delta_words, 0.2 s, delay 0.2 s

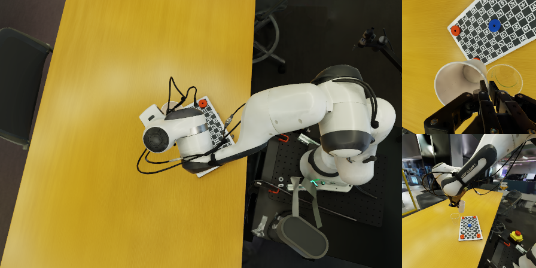R -101 1176 399, 4 90 42, -12 43 -90, 7. Camera 1404, 0 95 30, 100 0 0

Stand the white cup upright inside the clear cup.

R left 32 down 5 near 36 tipnear 1 cw 2 tipright 1 close 1
